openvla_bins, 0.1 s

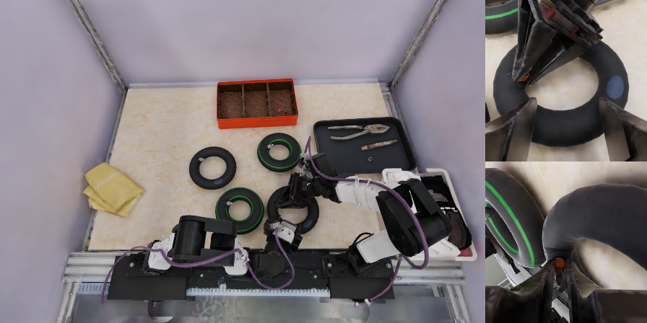R 129 139 984, -66 22 72, 73 43 54, 13. L 147 196 943, 48 -73 49, 88 40 -27, 65. Camera 979, -4 -48 -88

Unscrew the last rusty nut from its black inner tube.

128 128 127 151 121 102 0 128 128 128 128 128 128 196
